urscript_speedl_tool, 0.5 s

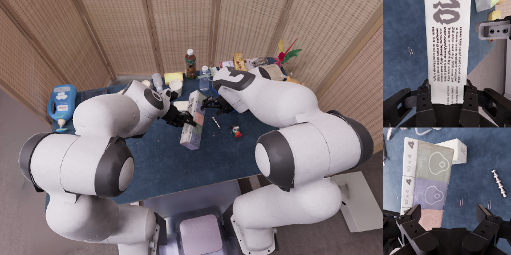R 69 912 553, -55 83 4, 83 55 4, 85. L -26 914 480, 68 72 -12, 71 -69 -12, 40. Camera 1101, -2 89 46, 100 2 0

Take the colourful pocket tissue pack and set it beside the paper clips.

speedl(in_tool([0.016, 0.061, 0.047, -0.36, -0.13, -0.30]), a=5) # right
rq_move(141) # right
speedl(in_tool([-0.019, -0.126, -0.076, 0.22, -0.16, 0.37]), a=5) # left
rq_move(254) # left
